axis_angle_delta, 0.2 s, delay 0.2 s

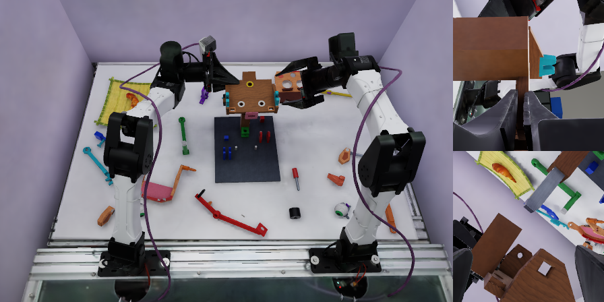R 451 -136 234, 39 59 -71, -75 -24 -62, 81. L 449 12 268, 2 -100 1, -8 1 100, 8. Camera -164 54 954, 49 -2 -87, -2 -100 1

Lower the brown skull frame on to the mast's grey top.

right gripper: 8.2
left position: -0.3 -0.3 -1.3; rotation: 0.12 0.99 0.08 4.7; gripper: 0.0
